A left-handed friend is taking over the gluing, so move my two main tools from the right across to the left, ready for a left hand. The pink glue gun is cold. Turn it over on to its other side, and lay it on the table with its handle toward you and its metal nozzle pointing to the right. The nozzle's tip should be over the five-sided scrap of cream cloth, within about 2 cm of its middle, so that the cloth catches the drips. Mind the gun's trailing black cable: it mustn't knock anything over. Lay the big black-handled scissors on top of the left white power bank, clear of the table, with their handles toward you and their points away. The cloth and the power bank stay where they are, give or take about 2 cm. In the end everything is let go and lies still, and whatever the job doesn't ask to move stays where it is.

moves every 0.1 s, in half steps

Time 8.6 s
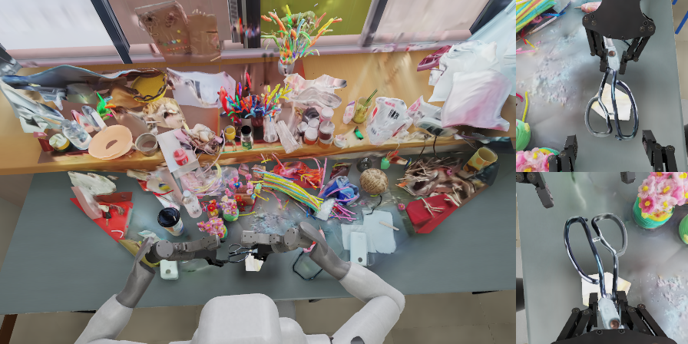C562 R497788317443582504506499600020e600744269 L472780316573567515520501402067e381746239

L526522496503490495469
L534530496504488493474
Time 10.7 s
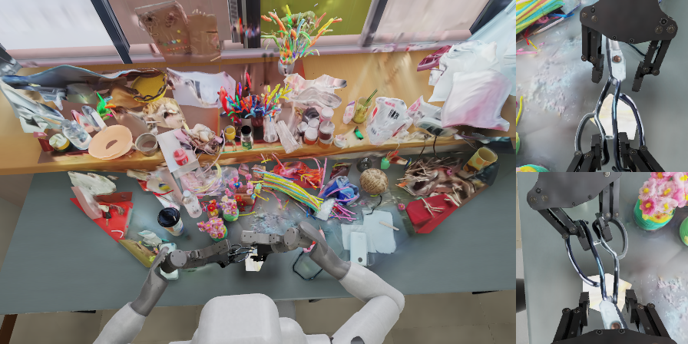C562 R497788317442581504505499600039e600744269 L481790316574564523529502404019e387754235

hold
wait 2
R504496501 L498502499
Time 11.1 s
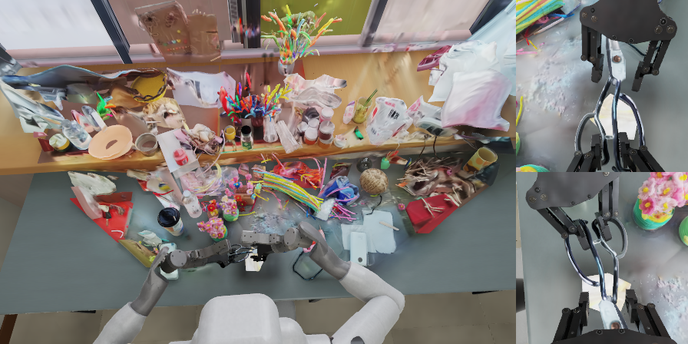C562 R497788317442582504505499600040e600744269 L481790316574564523529502404019e387754235

R508492500 L496502499502498500490
R518482500 L477506491501486498490
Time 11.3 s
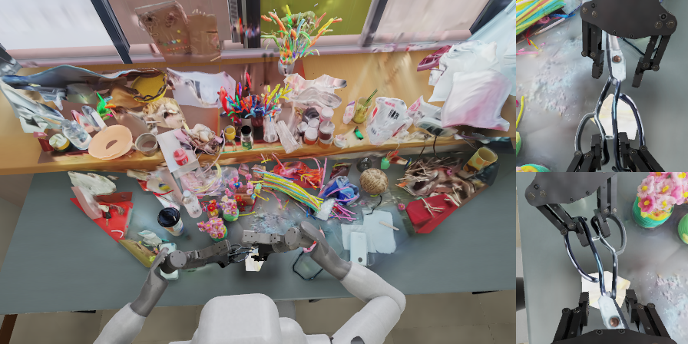C562 R498787317443582504506499600040e601743269 L480790316573563526531503405019e387753232

R529474499500498498500 L461512483503478495490
R544482504501498494506 L436522466503464493490
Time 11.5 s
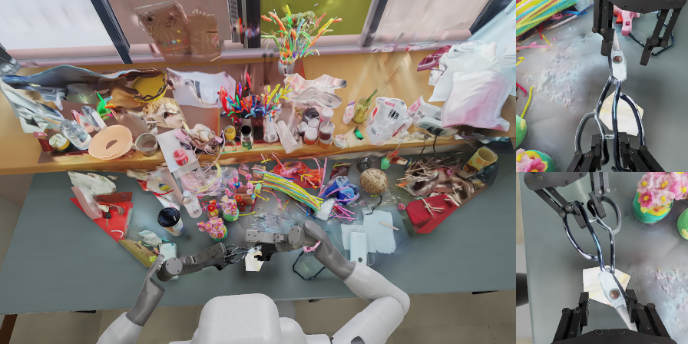C562 R502785317444583503505500600041e603741268 L475790315572560534540504409019e386751223

R558490509502496491506 L418526458504454491490
R571514512502494489511 L407534446502450491490
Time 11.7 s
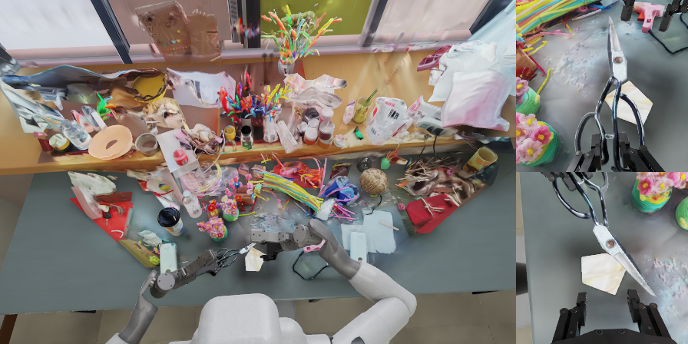C562 R506784317446584502504499600044e605739267 L469792313568558545551505414019e386748212

R578534518501494485508 L405536445502448491490
R585552519500494482513e528458495 L402536443502446491490
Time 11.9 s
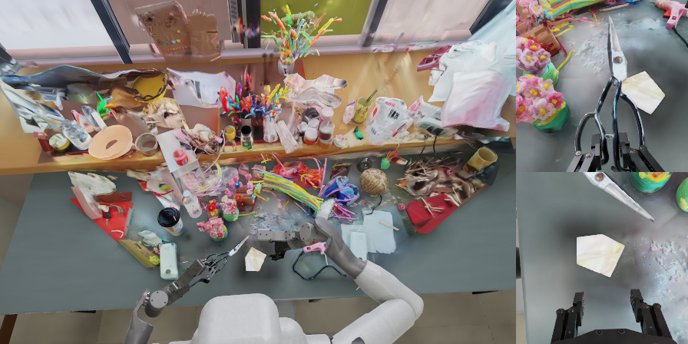C562 R516789319451587501500499600052e608734266 L457795307558553561570505429019e392741193

R585556519502492481510e524460498 L403534445502446491490
R589556520501492479512 L401534445502446489490
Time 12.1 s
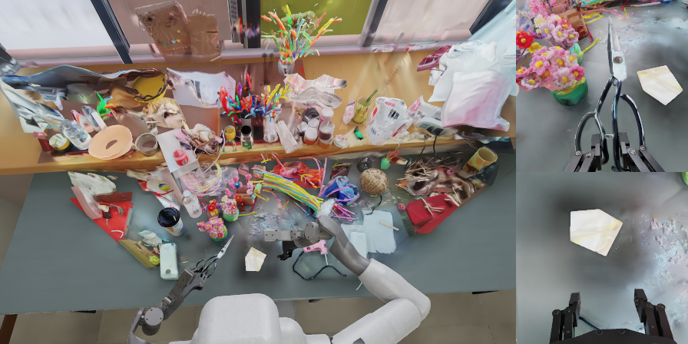C562 R522793321455589501498498600058e610731266 L450797304550550570580504440019e398736183

R589554518501492477507 L399536448502446491490
R589552518500490475507 L396540459495446495490
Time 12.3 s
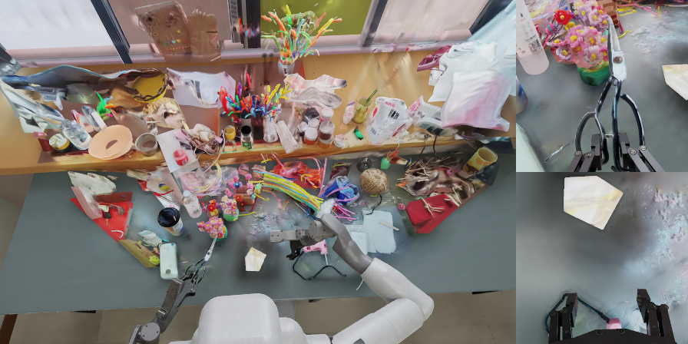C562 R534800323465594500493498600065e612729266 L437801298534548581592501461019e408731174

R589550518500490475500 L394540470489448496490
R587548519502490473500 L390536485482450500490
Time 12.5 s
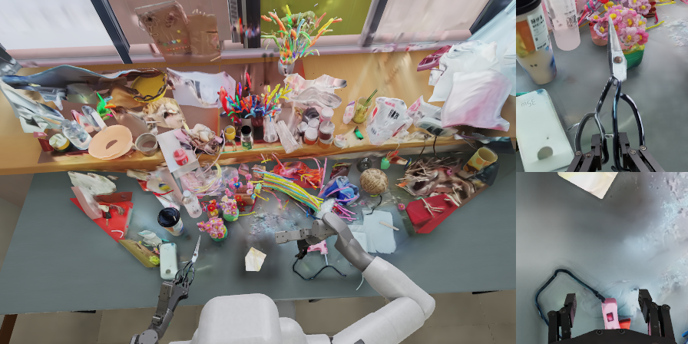C562 R540804324471596499490498599067e612728266 L429803297523550584597499474019e413730171

R587546519501488471500 L386538494474452502490e544528496
R569536514499490478500e500480518 L399526508476460504490e533542509
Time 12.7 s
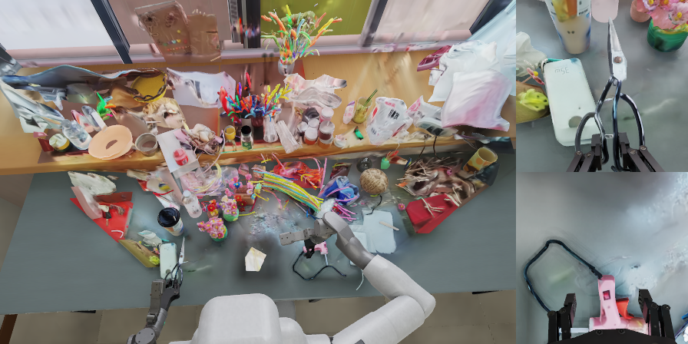C562 R550809326482598499485499599068e612727267 L417809295508559580600497492019e417732170

R554528512500492484500e500478516 L411518513482466504490
R540516511501494487500 L441508512488478503490
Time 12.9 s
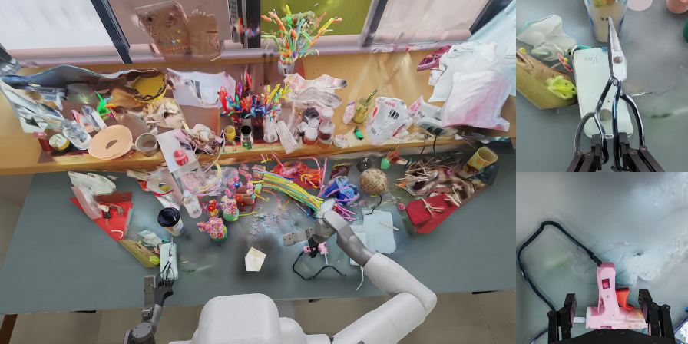C562 R556813327489599498482500598068e612725269 L407811296496566575600499506019e420738172

R524510507500498492500 L463506507492488502490
R509504502 L482502504498494500490
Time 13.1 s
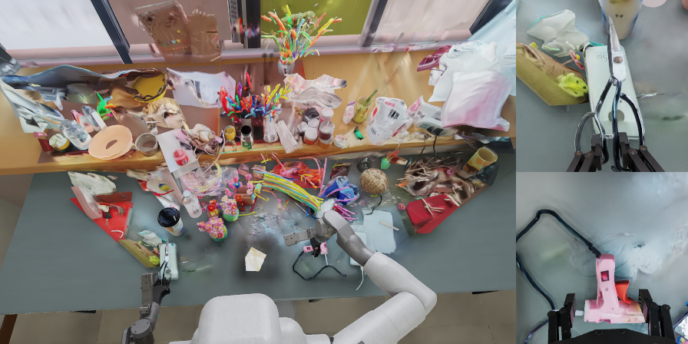C562 R558814328492600498482500598068e612725269 L404812297494567574600499509019e420740173

L492500502
hold
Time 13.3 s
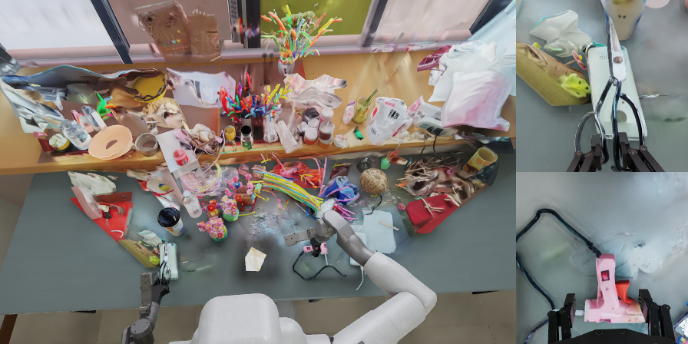C562 R558814328492600498482500598068e612725269 L404812297493567574599499510019e420740173

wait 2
R498508500 L498504500
R496514501 L498508500
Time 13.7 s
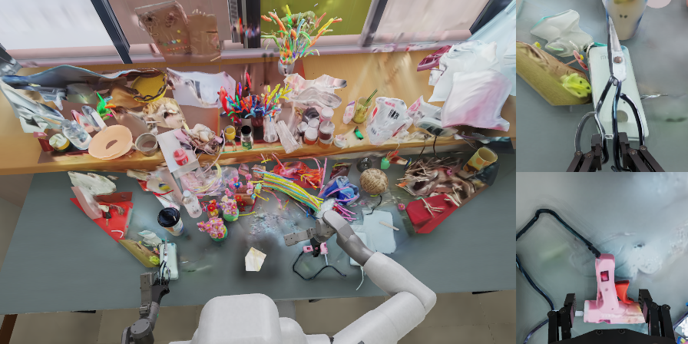C562 R558814328492600498482500598068e611725270 L404812297493567574599499510019e420740173

R496532499500498500488 L499516502500498498490
R495546497500498500488 L497522505
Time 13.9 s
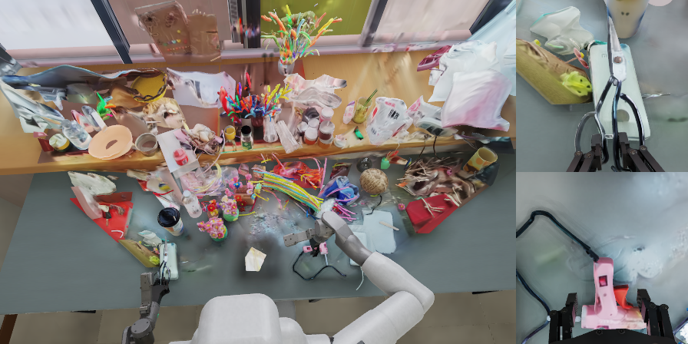C562 R558818329492600499481500598061e611726270 L403814297493567574599499511019e420741174

R495550495500498500486e490508511 L497524507500498498490
R495548497500500500493e491506512 L499524506
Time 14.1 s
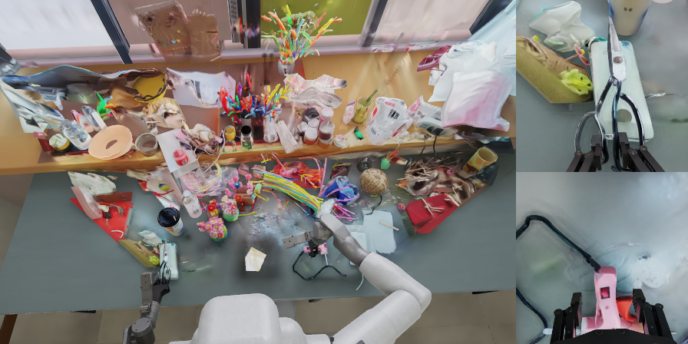C562 R557823328492600499481499598054e610727271 L403816298492567574599498512019e420742175

R498538499 L501518504
R498532499 L501514504
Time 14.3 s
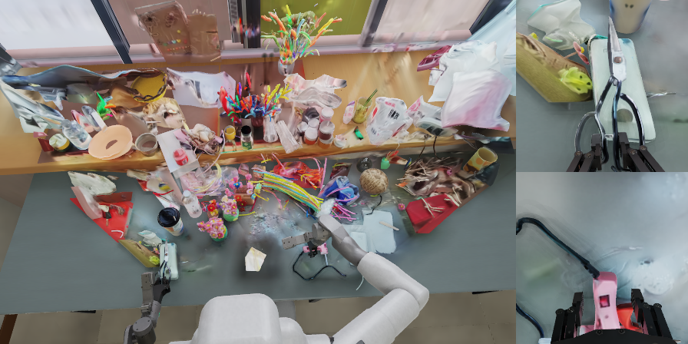C562 R557826328492600499481499598052e609728272 L403818298492567574599498512019e420743175

R497522497 L500508502
R499514496 L500506502
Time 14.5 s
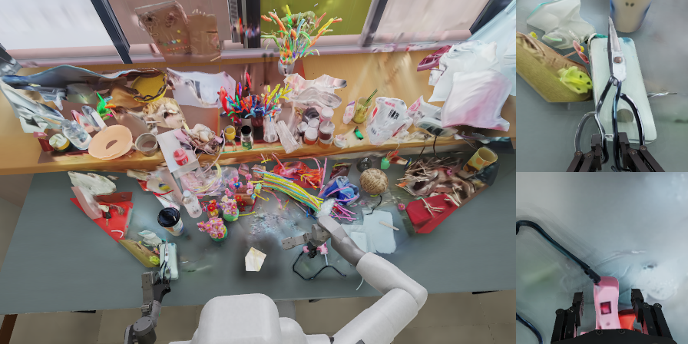C562 R557828328492600499481500598052e608729272 L403819298492567574599498512019e420744176

R500506498498498500460 L502502501500500500514
R500502498498498500460 L502500501500500498511
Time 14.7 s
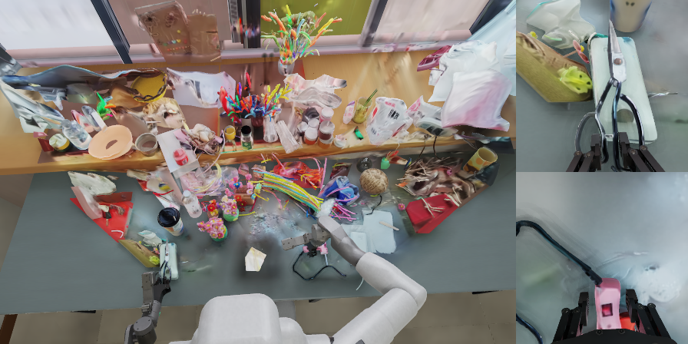C562 R557829328492600498481500598040e608729272 L403819298492567574599498512020e420744176

R498500500500500500460 L502500500500500498508
R498500500500500500473
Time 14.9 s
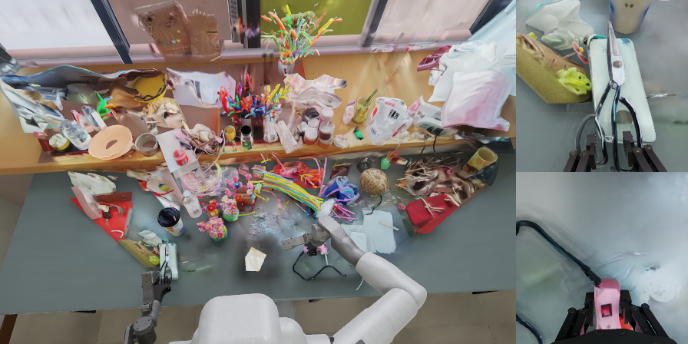C562 R557829328492600498480500598028e608729272 L403819298493567574599497512029e420744176

R498500500500500502473
R498500500500500502473
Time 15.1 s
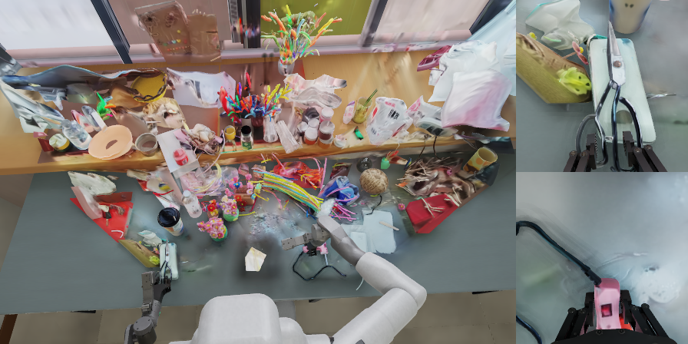C562 R557829328492600498480500598028e608729272 L403819298493567574599497512029e420744176

hold
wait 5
R502492500 L500496498
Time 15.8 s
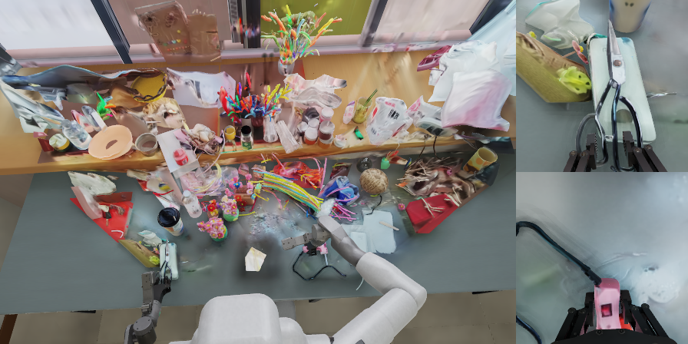C562 R557829328491600498480500598028e608729272 L403819298493567574599497512029e420744176

R500486500 L500490498
R492466500505496505490 L505474497
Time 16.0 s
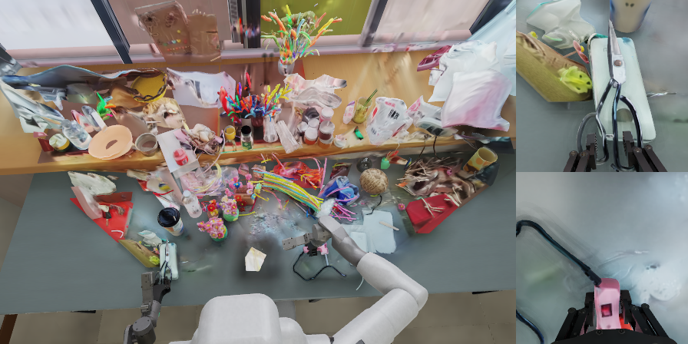C562 R557828327491600498480501598028e608729272 L403818298493568573599497512029e420744176

R484448500509492510490 L509462496502504500500
R475436498515484519490 L520452499507512496500
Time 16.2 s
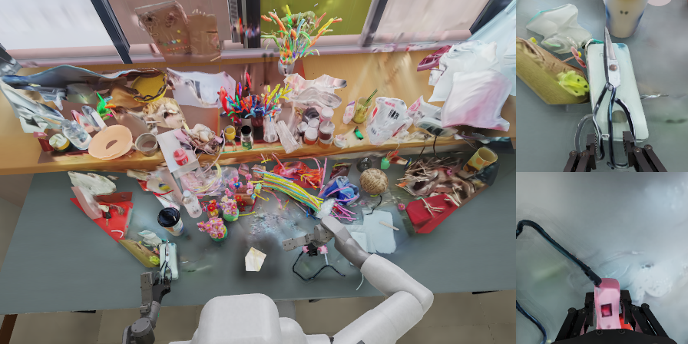C562 R555822327485599501476495597028e612726269 L405813297495567574599496510029e420741174

R464432496521478526490 L531448501511516493500
R458432489524474531490 L545446508518524490506
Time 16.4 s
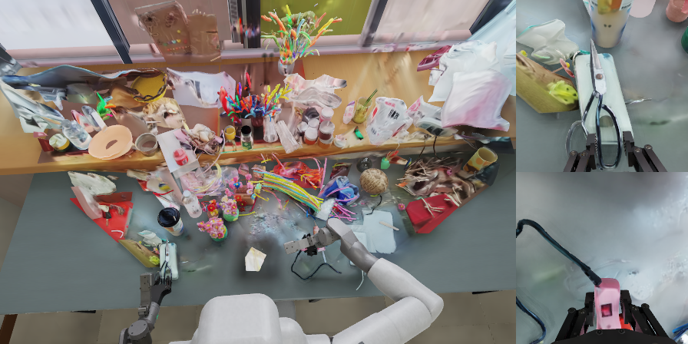C562 R552816327478597506471488595028e614723265 L407809298500564576600494505029e419738173

R454434486526470533490 L557448515522530487506
R453434484527470535490 L561452516522534487508
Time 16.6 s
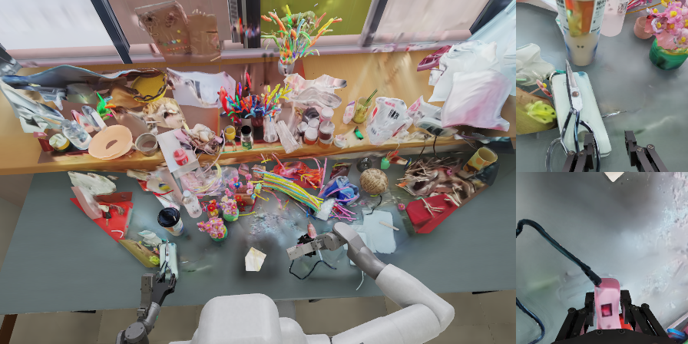C562 R545808326461591513462471588028e618718259 L416802300516556582599487490034e416735172

R453436484527470535490 L564454518523536486505
R456436486527470535490 L564456518523534484507
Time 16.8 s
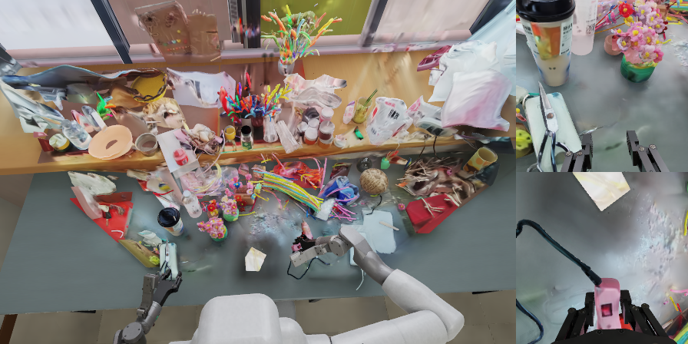C562 R540801324448583517457457579028e620714255 L423797301530547583595483476038e413734173

R455436484526470533490 L564456518523534484505
R456436486526472533490 L567452521525536484507
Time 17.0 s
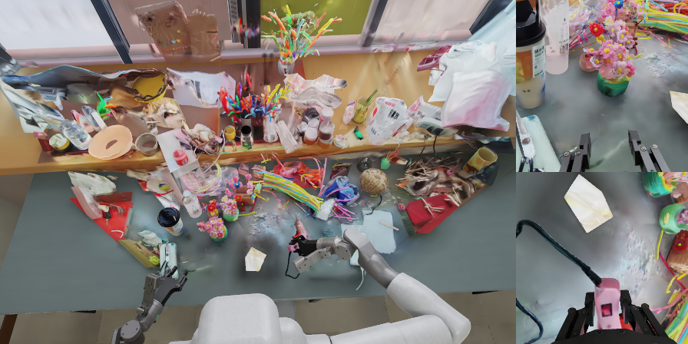C562 R535794323436574518455444570028e621712252 L430792303543538582590480462042e410735175

R454436486525470535490 L567454523525536484505
R453440484525470535490 L567454523525534484507
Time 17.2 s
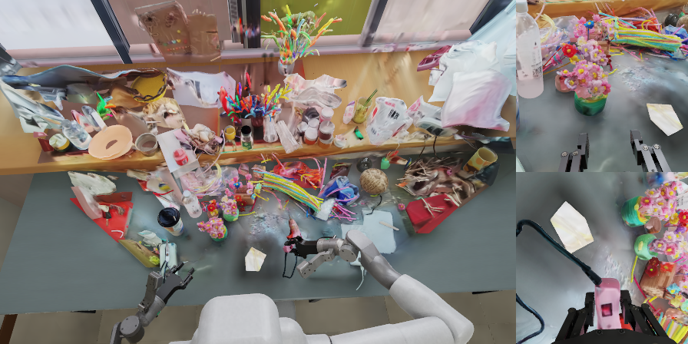C562 R531789321427566517456435562028e622711251 L435789305552530579585479452045e407737177

R456444486527472535490 L567452523525536484505e476542545
R448454479526472533490 L569452523525536484507
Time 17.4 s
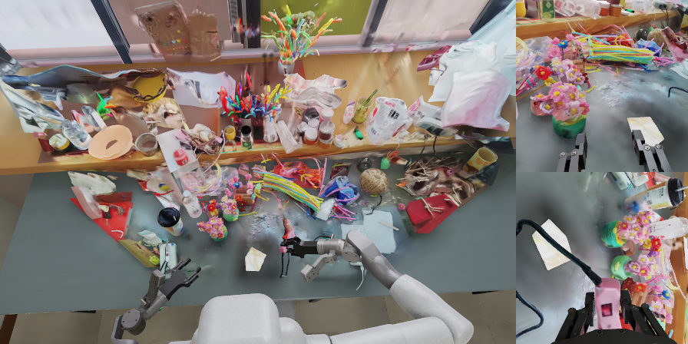C562 R526782320417554515459423550028e622711251 L442784306564520574576478439049e405741182

R440464473525470535490 L568450525527534483505
R432474467525470535490e483556516 L569450523527536483507
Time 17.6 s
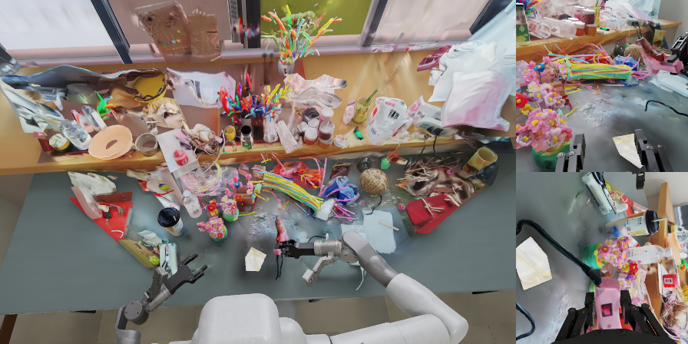C562 R520778317410542510465414537028e621714253 L449779308574510567567480428053e402746187

R432482465525472535490e477568516 L567450521525536484505
R427482460523470538490 L567450523525536484507
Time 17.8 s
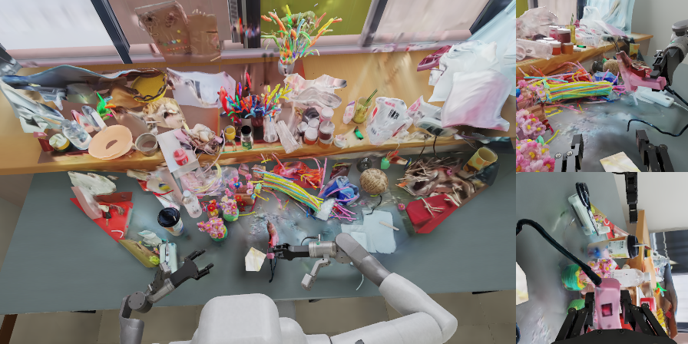C562 R511776312403526501475406522028e618723255 L458773310584497554553484417058e400752197

R427484460523470536490 L569450523527536483505
R428480464525472537490 L567452523527534483506
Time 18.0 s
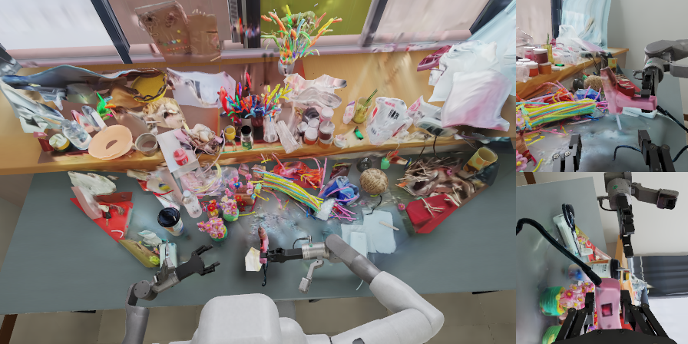C562 R506775308402517494482403514028e615729257 L463769311589490545543487411061e399756203

R428480464525470537490 L565452524525534484500
R435484468520474532490 L556458520522528487505e493526592
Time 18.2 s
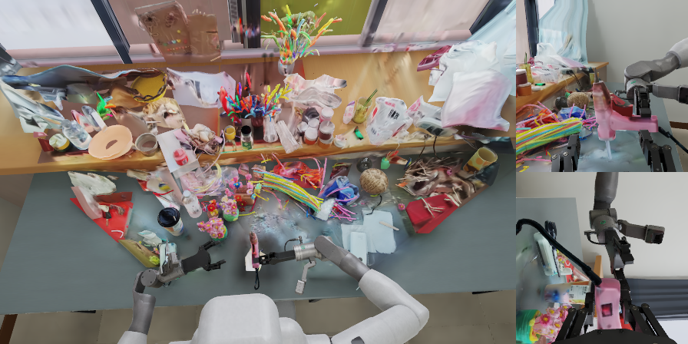C562 R497772303402503482497400501028e609738261 L471763314593479530529494405065e400761215

R443484475517478529490 L545464518518522490500e486512581
R461488483513486520490 L531480509511516495500
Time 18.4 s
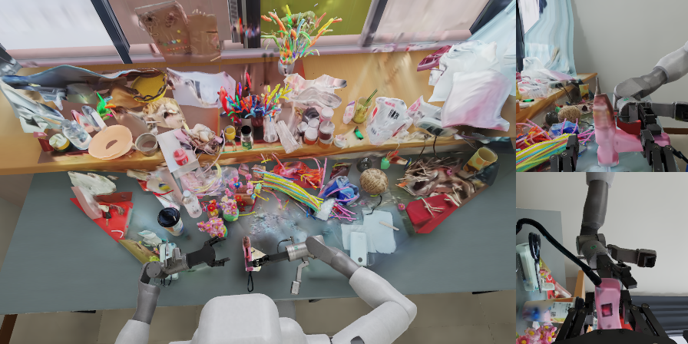C562 R492771300403495475506400496028e604742263 L475761315594475522522498403067e399762222

R475492491509492510490 L520486508507510496500
R489496498505498505490 L509492504503504497500
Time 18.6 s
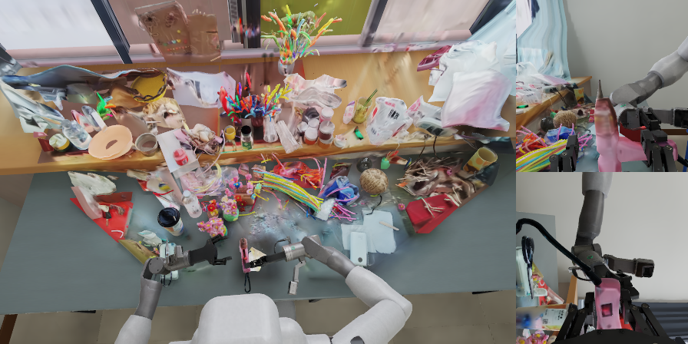C562 R490771300404493473509401493028e603744264 L477760315595473519520500402067e399763224

R494496501 L502496501e484492512
Re502492508 L500500500e483490508
